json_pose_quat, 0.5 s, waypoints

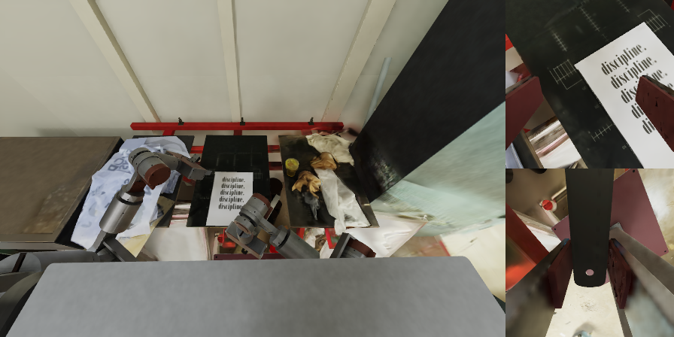R 218 30 6, 0 1 -100, -55 -83 0, 26. L 522 229 161, 46 -33 -83, -58 -81 0, 74. Base. Head 0 54. Camera 64 4 795, 58 0 -81, -1 -100 -1
{"right": {"position": [0.218, 0.030, 0.006], "rotation": [0.002, -0.958, 0.288, 0.002], "gripper": 0.026}, "left": {"position": [0.522, 0.229, 0.161], "rotation": [0.090, 0.910, -0.291, 0.281], "gripper": 0.074}, "base": [0.000, 0.000, 0.000], "head": [0.000, 0.949]}

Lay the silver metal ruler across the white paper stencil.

{"right": {"position": [0.220, 0.025, 0.024], "rotation": [-0.002, -0.957, 0.289, 0.001], "gripper": 0.000}, "left": {"rotation": [0.090, 0.910, -0.292, 0.281], "gripper": 0.075}, "head": [0.000, 0.948]}
